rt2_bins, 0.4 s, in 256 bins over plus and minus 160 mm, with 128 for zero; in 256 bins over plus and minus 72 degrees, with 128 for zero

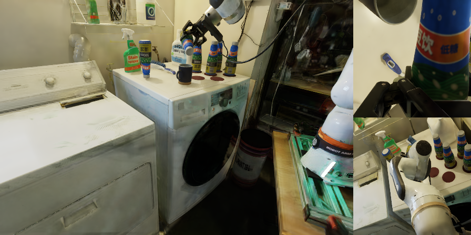R 714 -238 206, 68 9 -72, 57 56 61, 65. Camera 330 718 308, 35 -80 -49, -91 -42 4

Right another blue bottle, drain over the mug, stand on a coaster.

0 115 104 128 181 122 94 182
